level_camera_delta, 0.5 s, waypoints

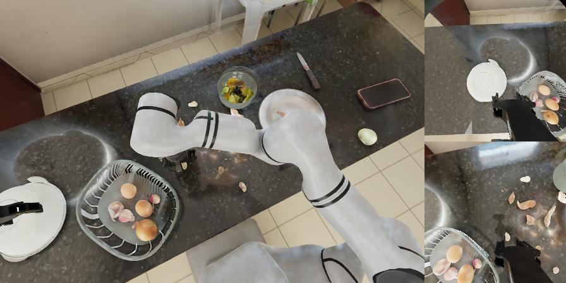R -89 600 164, -2 100 7, 97 0 25, 36. L -438 502 11, -7 100 5, 92 4 40, 61. Camera 645, 0 93 36, 100 0 0

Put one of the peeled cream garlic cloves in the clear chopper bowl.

R500529500500499500489 L500500500500500500501
